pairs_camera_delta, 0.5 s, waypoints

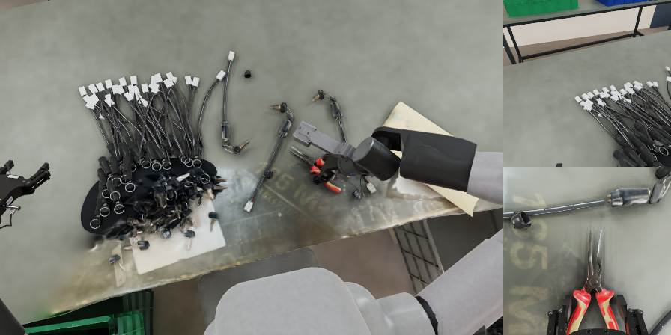R 182 -1 1025, -24 8 97, 55 -81 20, 58. L -476 0 831, 9 -60 79, 99 11 -3, 70. Camera 997, 0 -29 -96

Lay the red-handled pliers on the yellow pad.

R: position x=+1 y=-1 z=-3 rotation rx=+0.0 ry=+0.0 rz=+0.2 grip=-58
